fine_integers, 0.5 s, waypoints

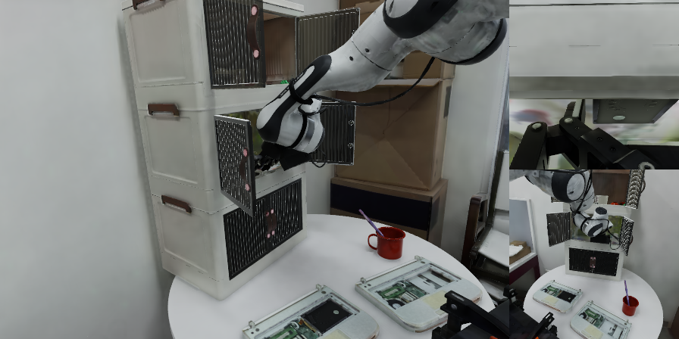R 871 -19 291, 62 19 -76, -28 96 1, 87. Camera 18 501 580, 82 -50 -26, -53 -84 -6
87117,-1854,29098,-3378,24230,1395,8700

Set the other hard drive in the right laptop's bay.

87716,-1549,28656,-3421,24243,1289,8700
